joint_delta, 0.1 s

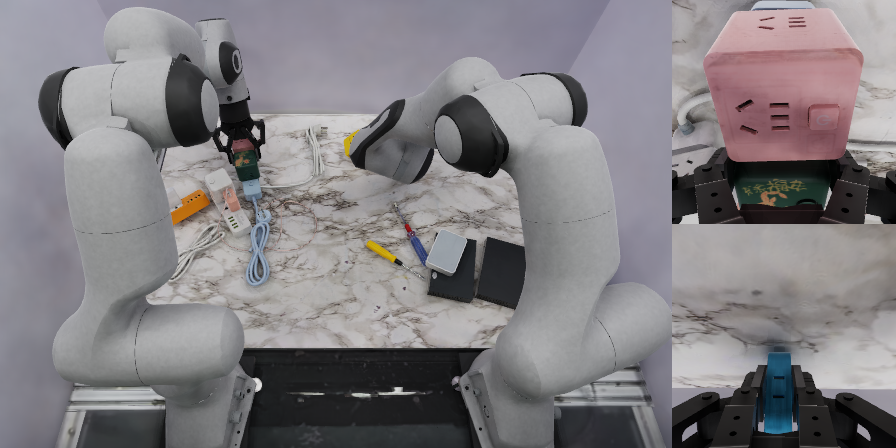R joints 19 47 2 -112 38 204 114, 693 -147 34, 66 1 -75, -1 100 1, 16. L joints 1 37 -2 -96 -5 107 -56, 559 276 75, -44 -10 -89, 22 -97 0, 54. Camera -165 49 949, 51 -1 -86, -1 -100 0

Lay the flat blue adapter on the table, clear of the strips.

R500500500500500500500489 L500502500502500498500491
